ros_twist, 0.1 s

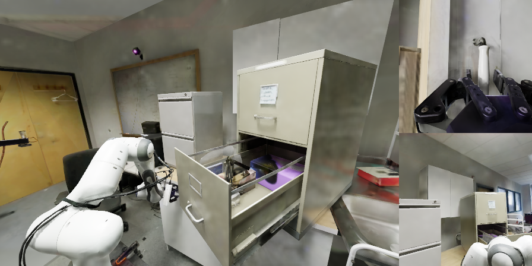R 660 198 -85, 83 -37 -42, -46 -3 -89, 43. Camera -86 -492 638, 81 53 -24, 54 -84 -5

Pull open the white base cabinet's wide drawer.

twist: {linear: {x: 0.000, y: 0.000, z: 0.000}, angular: {x: 0.00, y: 0.00, z: 0.00}}
gripper: {position: 0.002}
